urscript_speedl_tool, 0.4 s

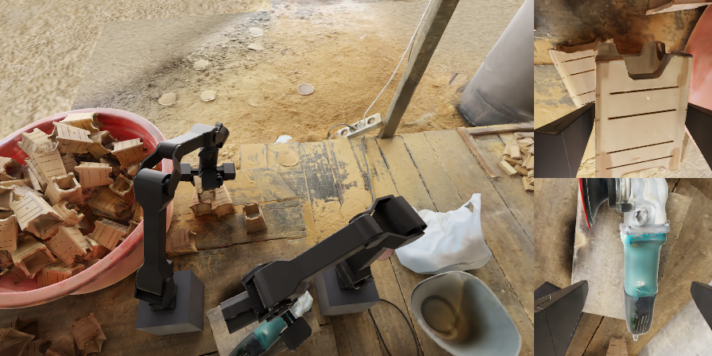R 3 747 117, 1 100 0, 61 -1 -79, 86. L -236 826 547, -25 97 -3, -95 -25 -18, 70. Camera 1009, -2 83 56, 100 2 0

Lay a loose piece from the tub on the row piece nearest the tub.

speedl(in_tool([0.000, 0.000, 0.000, 0.00, 0.00, 0.00]), a=5) # right
rq_move(0) # right
speedl(in_tool([-0.001, -0.011, 0.045, 0.00, 0.00, 0.00]), a=5) # left
rq_move(169) # left
